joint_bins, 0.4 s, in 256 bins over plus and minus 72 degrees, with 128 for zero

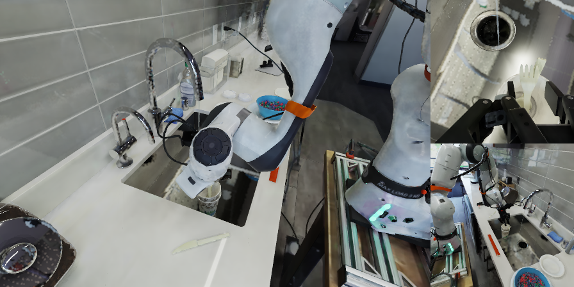R joints 23 27 -1 -131 -63 141 -35, 488 102 173, 23 -51 -83, -92 -39 -1, 40. Camera 302 552 685, 28 -75 -60, -92 -39 6

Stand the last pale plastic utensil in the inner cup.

127 112 137 122 158 130 134 113
